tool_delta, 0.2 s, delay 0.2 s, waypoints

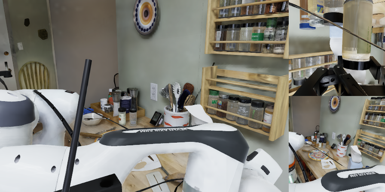R 235 360 570, 12 27 96, -99 -2 13, 48. Camera 542, 0 26 96, 100 0 0

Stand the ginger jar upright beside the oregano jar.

R553505529501499498460
